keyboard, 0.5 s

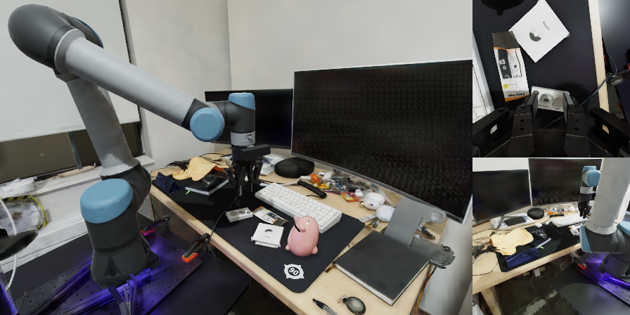R 13 346 683, -1 100 0, -87 -1 -50, 33. Camera 487, -1 33 94, 100 4 0

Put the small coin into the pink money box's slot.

> a5 f1 w4 x1
